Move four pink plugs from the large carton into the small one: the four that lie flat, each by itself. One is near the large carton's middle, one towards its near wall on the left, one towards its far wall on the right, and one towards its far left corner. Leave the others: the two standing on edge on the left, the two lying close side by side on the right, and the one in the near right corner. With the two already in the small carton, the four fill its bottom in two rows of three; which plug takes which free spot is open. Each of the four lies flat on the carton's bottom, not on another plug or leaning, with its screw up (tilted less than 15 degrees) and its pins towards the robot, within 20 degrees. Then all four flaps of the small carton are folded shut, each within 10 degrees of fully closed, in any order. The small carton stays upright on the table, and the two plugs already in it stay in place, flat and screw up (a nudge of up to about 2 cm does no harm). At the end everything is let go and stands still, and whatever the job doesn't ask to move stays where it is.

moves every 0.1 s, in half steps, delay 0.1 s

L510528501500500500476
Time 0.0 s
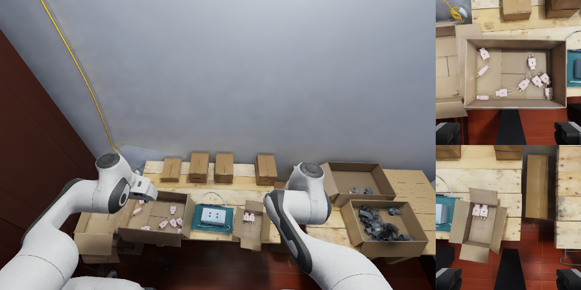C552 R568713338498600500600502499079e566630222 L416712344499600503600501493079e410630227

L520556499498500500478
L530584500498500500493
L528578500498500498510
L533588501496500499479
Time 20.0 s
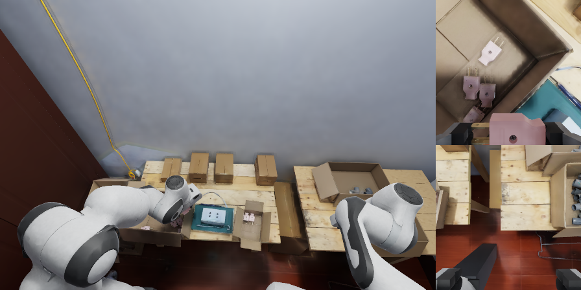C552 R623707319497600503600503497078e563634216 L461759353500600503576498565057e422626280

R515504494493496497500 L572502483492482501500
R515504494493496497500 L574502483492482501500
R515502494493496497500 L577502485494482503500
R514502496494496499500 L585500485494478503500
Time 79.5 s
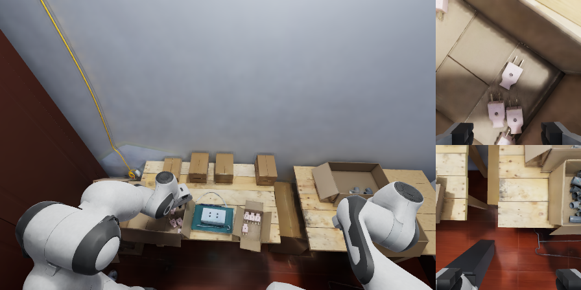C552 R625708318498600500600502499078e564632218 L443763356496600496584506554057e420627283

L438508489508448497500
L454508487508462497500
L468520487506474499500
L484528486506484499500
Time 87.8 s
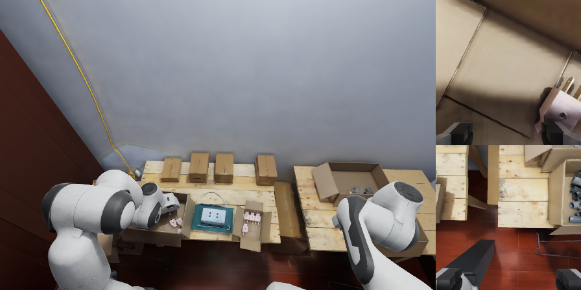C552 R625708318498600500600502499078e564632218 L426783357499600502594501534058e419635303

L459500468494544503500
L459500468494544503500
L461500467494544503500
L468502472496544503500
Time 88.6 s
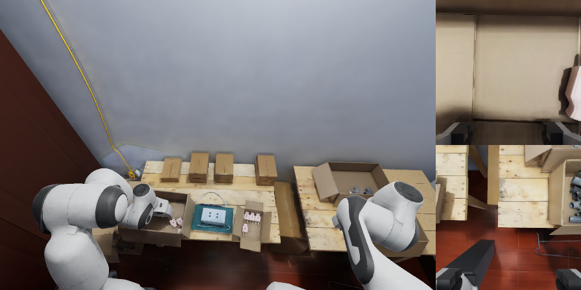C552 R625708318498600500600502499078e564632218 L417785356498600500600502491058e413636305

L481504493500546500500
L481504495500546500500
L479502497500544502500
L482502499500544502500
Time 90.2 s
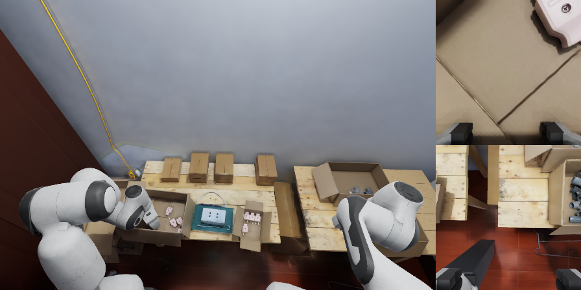C552 R625708318498600500600502499078e564632218 L410786356499600501567502426058e405638306

hold
L500498498
hold
hold
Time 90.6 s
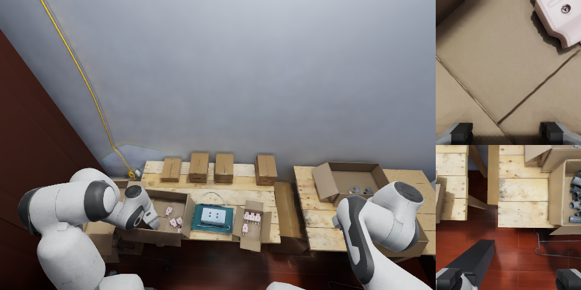C552 R625708318498600500600502499078e564632218 L410786356499600502567501426058e404638306

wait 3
L500484498500504502500
L500470498501508504500
L504454499501502504500
L504436497501496504500
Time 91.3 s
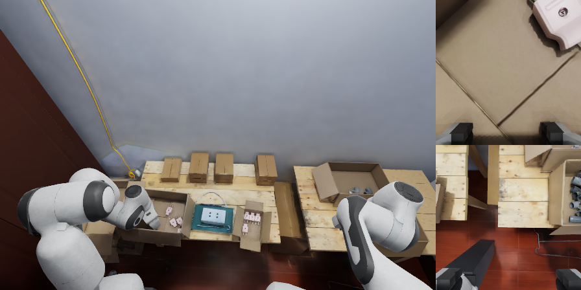C552 R625708318498600500600502499078e564632218 L410786356500600502566501425058e404637306

L501438492499478504500
L498442488499462504500
L499452482497452505506
L507462477497448505506
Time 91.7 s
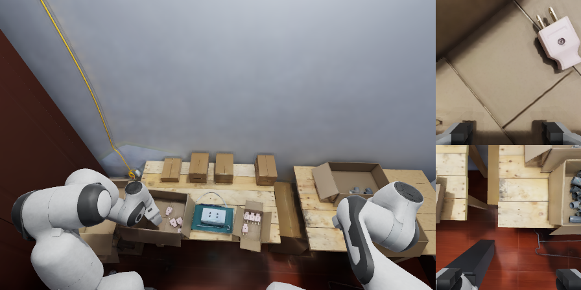C552 R625708318498600500600502499078e564632218 L412781359500600503573502432058e404635302

L510468474496446503507
L514470474496444503505
L514470474496444503507
L512468474497444505506
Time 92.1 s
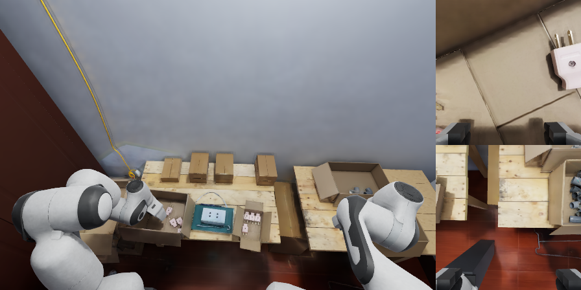C552 R625708318498600500600502499078e564632218 L414780359500600502588501453062e406634301

L510466474497444505506
L508466475497444505505
L508466475498444502506
L508466475498444502505
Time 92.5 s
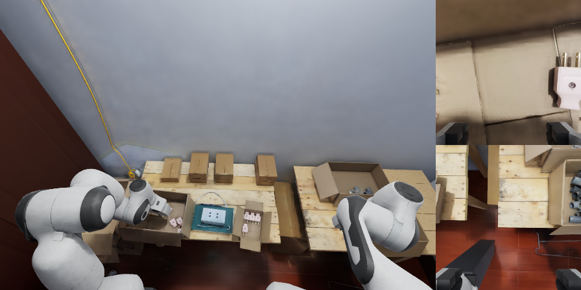C552 R625708318498600500600502499078e564632218 L416779359500600501597500478066e408634300

L508466475498444502506
L508466475496444503506
L510466474496444503507
L510466474498444502505
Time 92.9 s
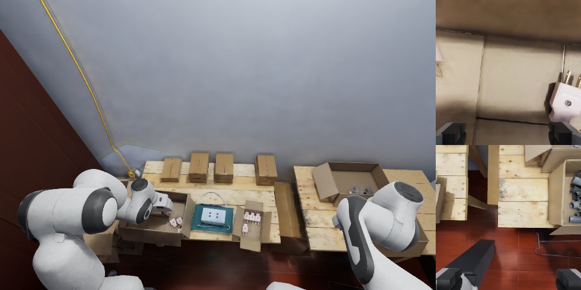C552 R625708318498600500600502499078e564632218 L419778359500600501600500504070e410633299

L511466476498444502506
L511466476498444502505
L510466474498442500506
L510466474498442500505
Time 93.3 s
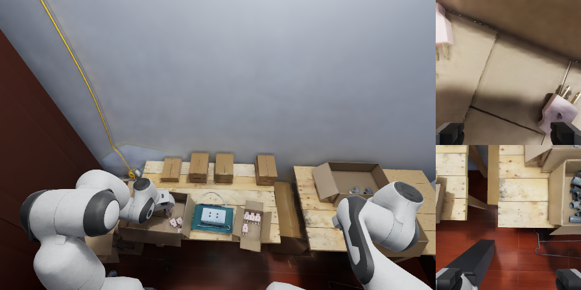C552 R625708318498600500600502499078e564632218 L421777359500600501595500531073e412633299

L506468475498458500505
L500470474498474502500
L496472474498486502500
L494472475496492503500
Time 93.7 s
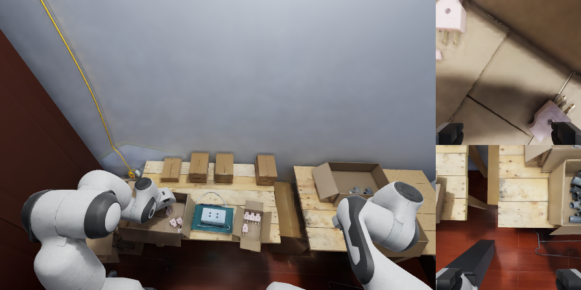C552 R625708318498600500600502499078e564632218 L423777359501600501588499547074e413632298

L496474474496494501500
L496474474498494500500
L499472480
L498474488
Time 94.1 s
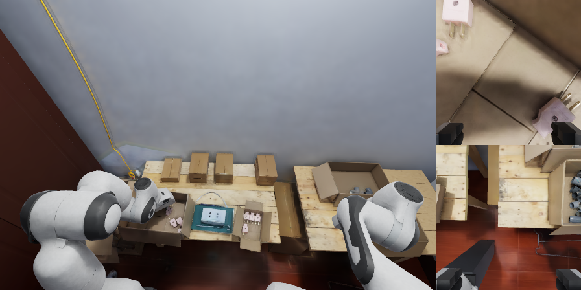C552 R625708318498600500600502499078e564632218 L422776357500600498587501550074e413631296

L497478496
L498486502
L499494504
L499502504
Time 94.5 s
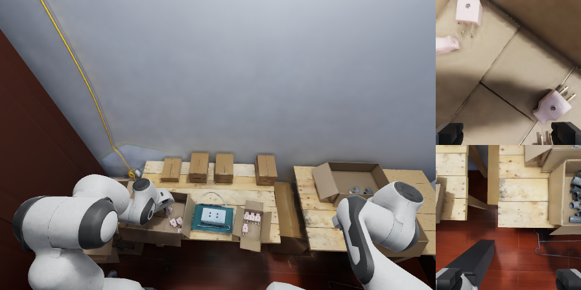C552 R625708318498600500600502499078e564632218 L422773356500600500586500551074e414629292

L499508504
L499508504
L501508504
L501508504
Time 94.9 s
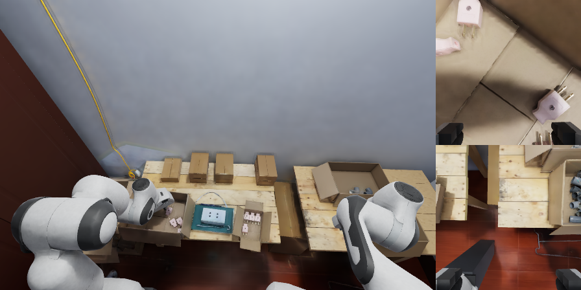C552 R625708318498600500600502499078e564632218 L422772356500600500586500551074e414629291

L501508504
L501508504
L501508504
L501508504
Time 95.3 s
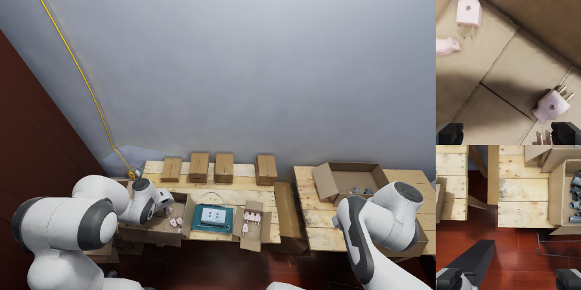C552 R625708318498600500600502499078e564632218 L422772355500600500586500550074e414629291

L499506506
L499504508
L499502508
L499500506
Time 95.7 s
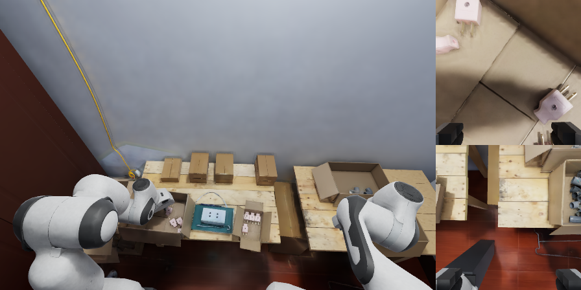C552 R625708318498600500600502499078e564632218 L422773355500600499586500550074e414630292

L499500504
hold
hold
hold
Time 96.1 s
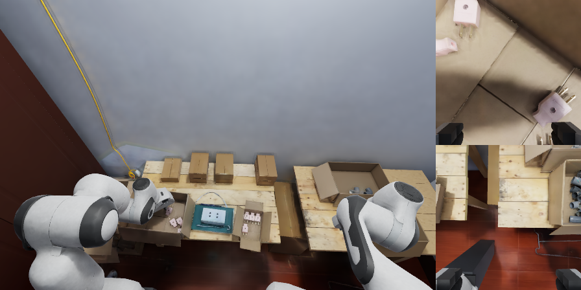C552 R625708318498600500600502499078e564632218 L422773356500600499586500550074e414630293

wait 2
L507514505498508502500
L510526511499514504500
L510526513499514504500
L510532513499514506500
L508534511499510506500
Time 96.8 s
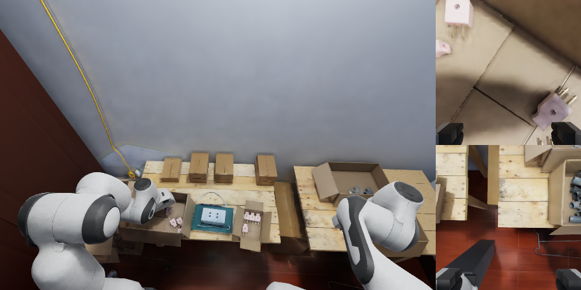C552 R625708318498600500600502499078e564632218 L423775357500600499588501547074e414631295

L506532511499508506500
L505526507501504504500
L507522507
L505516503
